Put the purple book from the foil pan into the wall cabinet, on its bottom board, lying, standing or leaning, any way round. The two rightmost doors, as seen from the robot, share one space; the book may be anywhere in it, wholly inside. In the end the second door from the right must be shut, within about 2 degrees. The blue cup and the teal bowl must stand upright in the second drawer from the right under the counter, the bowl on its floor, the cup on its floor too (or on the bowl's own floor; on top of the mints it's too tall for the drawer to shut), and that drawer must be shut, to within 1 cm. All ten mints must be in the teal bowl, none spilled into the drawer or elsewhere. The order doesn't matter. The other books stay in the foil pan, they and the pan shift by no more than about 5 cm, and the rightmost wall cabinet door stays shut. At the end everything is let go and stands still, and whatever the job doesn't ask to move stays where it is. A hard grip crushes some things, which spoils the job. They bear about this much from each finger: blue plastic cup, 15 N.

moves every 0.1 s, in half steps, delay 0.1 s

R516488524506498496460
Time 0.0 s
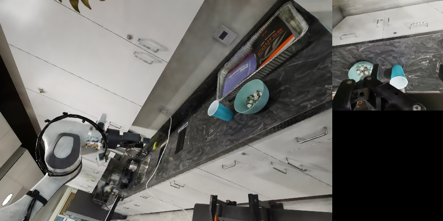C512 R404533383515597520420500560088e346472260

R531474545511496494460
R546464567516494492460
R556458578517492490460
R564454581515490489469
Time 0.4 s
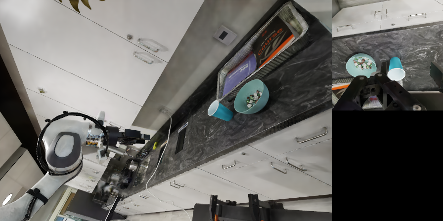C512 R406530389518595526419499559062e347470261

R567454584516490487478
R569452585516490487488
R569452585516490487500
R569452585516490487500
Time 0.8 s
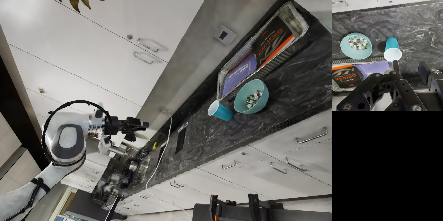C512 R414524400521591537417497556036e350465267

R569452585516490487500
R569452585516490487500
R569452585516490487500
R568452587516490487500
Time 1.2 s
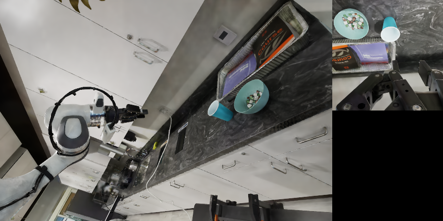C512 R421517411524585546415496552036e354460274

R570452588517490485500
R567454589517490485500
R567454589517490485500
R565454588516490487500
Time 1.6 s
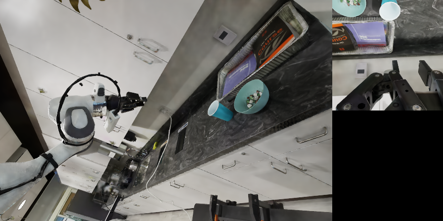C512 R430511422527579555413497548036e359455281

R564452590516490487500
R561452593518490488500
R558452596518490488500
R558452596520488489500
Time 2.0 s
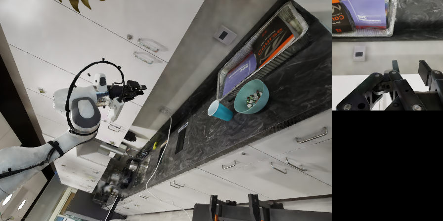C512 R438505433530572563411498545036e365452289

R557454597518488488500
R559458598517490490500
R556460599517490490500
R557464602514492493500
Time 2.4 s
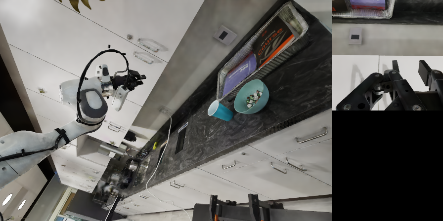C512 R446499444531564570409499542036e372450298

R556466604512492492500
R554470600509494493500
R542474580507496494500
R536480574506496496500
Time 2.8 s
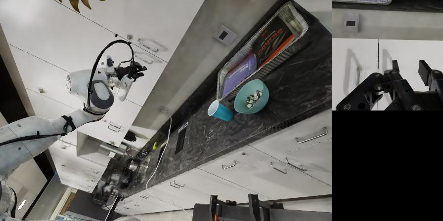C512 R453496456531560574408499539036e378449308

R534482564504498495500
R532482559504498495500
R528484553504498495500
R524486547
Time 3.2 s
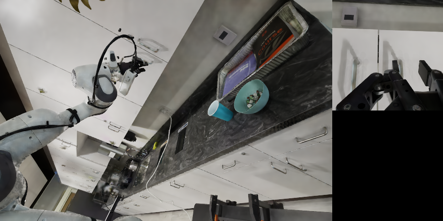C512 R457495463531559574408499539036e381450316

R520486541
R520486536
R518486534
R517486533
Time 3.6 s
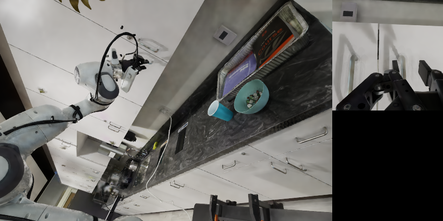C512 R459494468531558575408500539036e383450320

R516488530
R511490526
R509492521
R506492516
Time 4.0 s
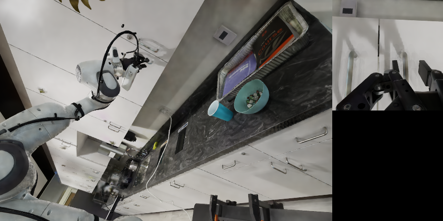C512 R460494470532558575408500539036e384451322

R505490513
R504490510
R504490510
R503494508
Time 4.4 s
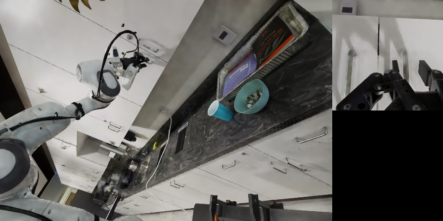C512 R461493471532558575408500539036e384451323

R502498505
hold
hold
hold
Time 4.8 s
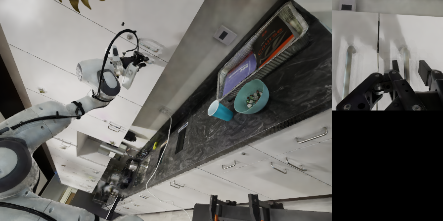C512 R461493472531557576407501538036e384451324

hold
hold
R502500496500500500464
R504500495500500500464
R490500472500504500466
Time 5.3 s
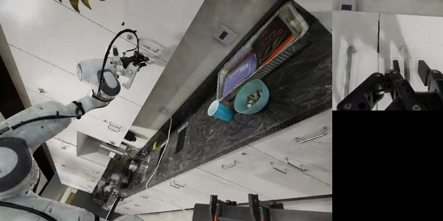C512 R461493472531557576407501538029e384451324

R473500450500508500476
R452500428499510502485
R432500409501512503491
R419500397502514501491
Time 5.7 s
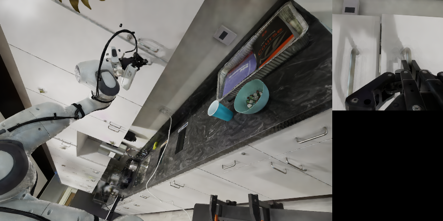C512 R460493469533558574409501541009e383451321

R428498412503510499491
R423498414503510499491
R418498416503512497491
R412498414503514497491
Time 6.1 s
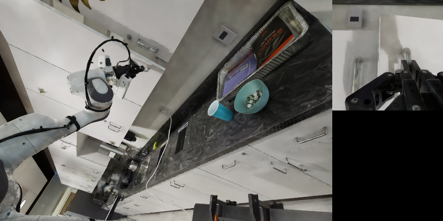C512 R452493458537559572411500545009e378449310

R424498427503510497491
R417498429503510497491
R411498428503510497491
R403498427502512496491
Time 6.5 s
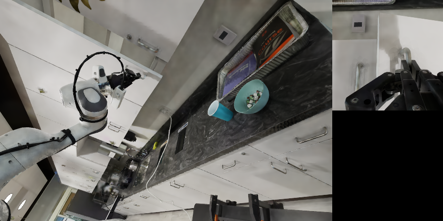C512 R444493450540559571413499550009e370450301

R415496439502510496491
R410496441502512494491
R405496443502512494491
R399496441502514494491
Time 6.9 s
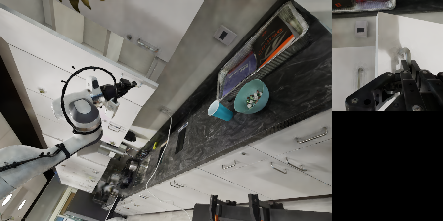C512 R434493442543559568416499554009e361452293

R413496453502510494491
R408496455503510493491
R405496458503512493491
R398496458503514493491
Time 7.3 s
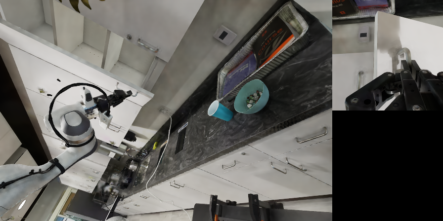C512 R423493435546560566419499558009e352456285

R414496466503512493491
R410494471506512492491
R409494475506512492491
R406494476505512493491
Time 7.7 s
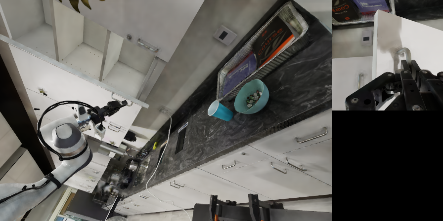C512 R412493430550560562422500563009e344462279

R419494481507510494491
R426494486507508494491
R434494492507508494491
R441494495506508496491
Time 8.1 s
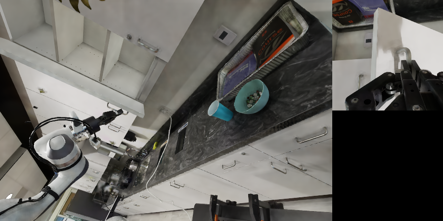C512 R401493427553560560425501566009e338467274

R448494496506508496491
R455494499506506496491
R463494500505506498491
R469494502505506498491
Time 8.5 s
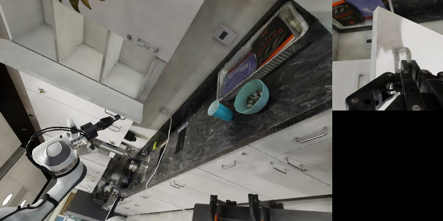C512 R394493425555559559427501568009e336469272

R471494501503506497491
R473494502503506497491
R473494502503506497491
R478494502503504497491
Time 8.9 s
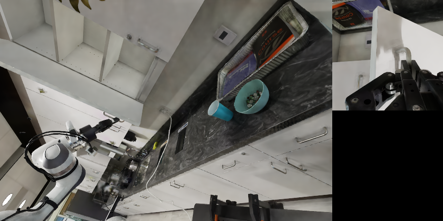C512 R391493425556559558428501569009e335470271

R483494504506504496514
R488494504506504496512
R491494505506504496512
R497500503503504497500
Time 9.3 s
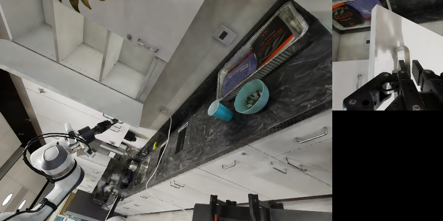C512 R389492425556559559427501569019e334471271

R502508501503504497500
R505510498
R507510499
R509508499
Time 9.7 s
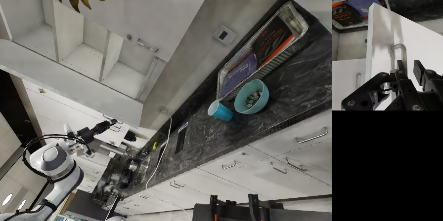C512 R387492425556558559428500569021e334471271

R512502498
R509498499
R507496499
R503496499
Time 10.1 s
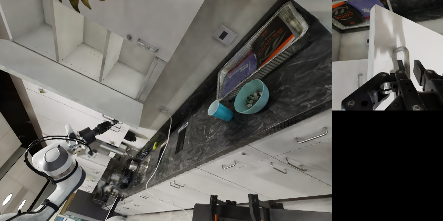C512 R388493425557558558429500570021e333472271

hold
hold
hold
hold
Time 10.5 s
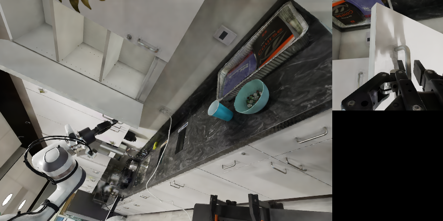C512 R389492425558557559429500570021e332472271

hold
R481494477
R462488456
R445482434
R468502415490500502540
R498522406481498503540
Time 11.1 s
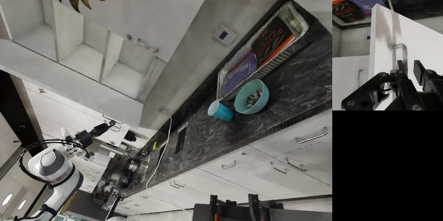C512 R385490421559555559428501570022e333475267

R528542406474496504540
R530540428476494505538
R537546437474492504529
R542550440472492504520
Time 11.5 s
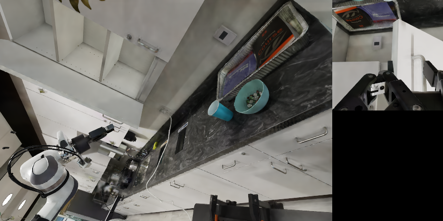C512 R388493410558560555428506570054e335480259

R551558435471490503511
R538546446476492501500
R543548455478492502500
R548552462478492502500
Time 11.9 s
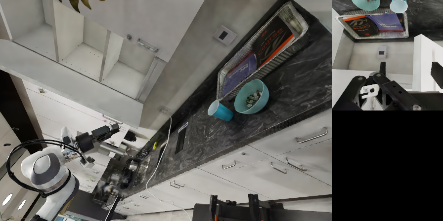C512 R396499404557565550427512567070e338480256

R561558463476492501500
R546548472480492500500
R549548486484492502500
R555548497487490501500
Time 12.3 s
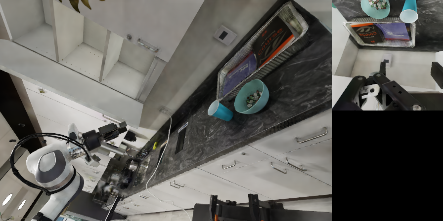C512 R405506399557569545427518565070e339480255

R569554505487490501500
R559544509488492502500
R562546517488494502500
R565548525488494502500
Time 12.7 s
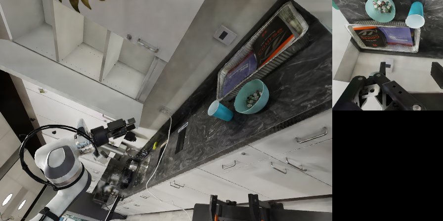C512 R413513398556571543425521563070e340478257

R575554529488494502500
R561546525490494502500
R562548528490494504500
R564548533490494502500
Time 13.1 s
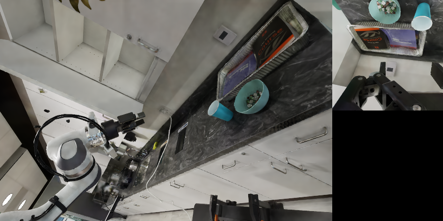C512 R423519401556572541425523562070e340471265

R573554537490494502500
R560544532490494502500
R563548537490494504500
R564548544492494503500
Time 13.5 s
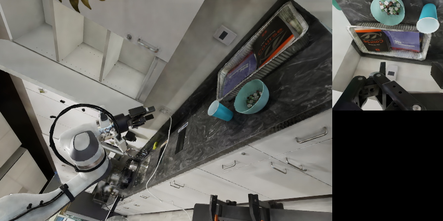C512 R431526404556573540425524561070e343464275

R572548550492494503500
R560540542492496503500
R562544550490496502500
R563546557490494502500
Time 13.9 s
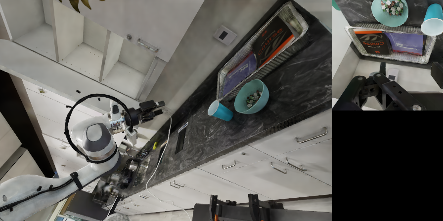C512 R440532407555574539424525560070e347458286

R567552563490494502500e580456614
R556544554492496503500
R556548558491498505500
R556552564492498503500
